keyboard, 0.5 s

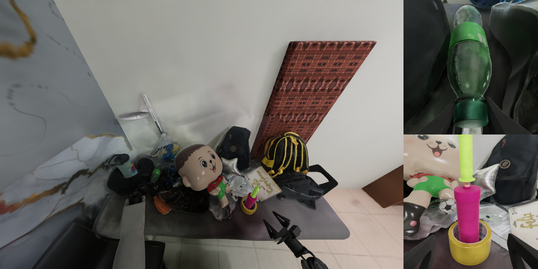R 373 743 210, -49 1 87, 87 0 49, 75. L -370 792 434, -1 61 79, 100 0 2, 30. Base. Camera 878, 0 61 79, 100 0 0

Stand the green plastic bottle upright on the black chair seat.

L> d4 r52 s7 k4 e1 j4 x14
